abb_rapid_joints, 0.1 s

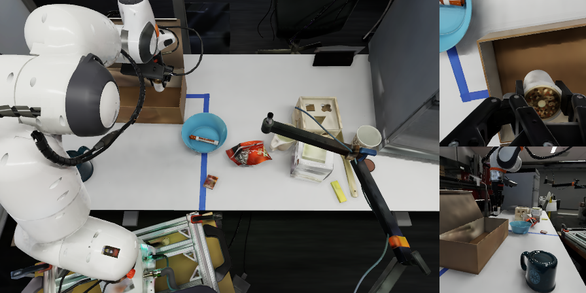R joints -32 16 10 -118 -5 136 7, 543 -231 196, 1 -1 -100, 45 89 0, 41. Camera -167 -259 1012, 43 -13 -89, -28 -96 0
MoveAbsJ [-32.4,15.8,9.8,-118.5,-4.9,135.6,6.6], vmax, fine, tool0;
g_MoveTo 40.6;

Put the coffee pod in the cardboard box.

MoveAbsJ [-30.7,23.4,10.2,-110.0,-6.5,133.3,6.3], vmax, fine, tool0;
g_MoveTo 0.0;
